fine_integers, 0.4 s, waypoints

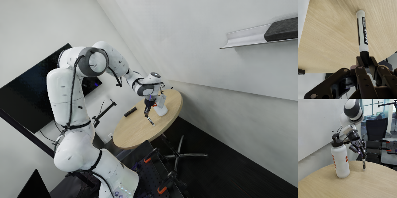R 314 377 119, -54 45 -71, -65 -76 1, 17. Camera 261 -606 593, 13 92 -36, 77 -32 -55
31372,37729,11876,-25187,9423,10399,1651

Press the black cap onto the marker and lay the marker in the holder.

32238,35158,22949,-26206,11772,8568,30
